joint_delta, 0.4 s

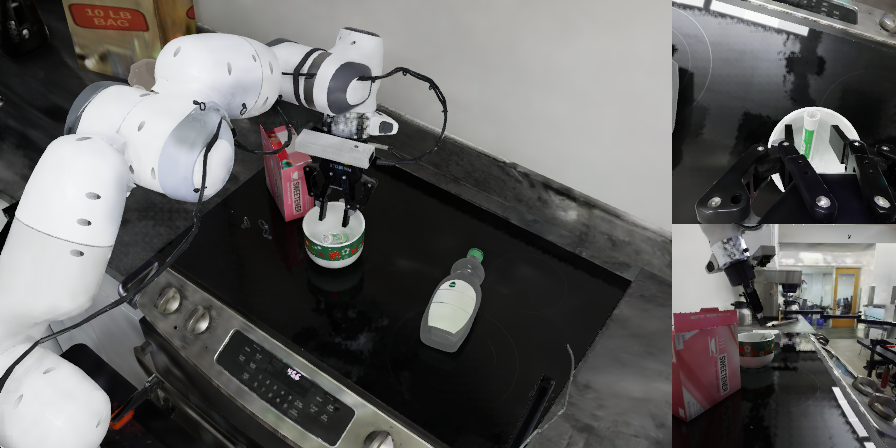R joints 7 45 -4 -77 -2 100 -12, 629 30 135, -38 -11 -92, -28 96 0, 43. Camera -116 -580 1126, 54 44 -72, 62 -79 -2

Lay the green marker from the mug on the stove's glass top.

R499504506432504609504496
